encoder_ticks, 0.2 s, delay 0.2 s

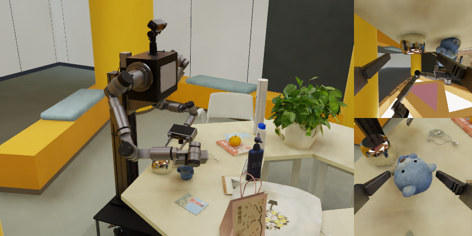R joints 132 -60 -114 -66 83 111 -100, 383 -250 86, -34 62 -71, 88 48 0, 91. L joints -59 -110 126 -115 -33 79 -102, 227 -71 81, -10 -92 -39, 99 -12 1, 92. Torso joints 623. Base. Camera 886 -1637 887, -35 87 -34, 93 37 0
3545,1367,751,1299,2994,3315,915,91,1374,799,3479,741,1675,2951,892,92,623,0,0,2048

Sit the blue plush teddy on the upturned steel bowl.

3543,1365,749,1297,2993,3313,915,37,1374,799,3479,741,1675,2951,892,92,623,0,0,2048
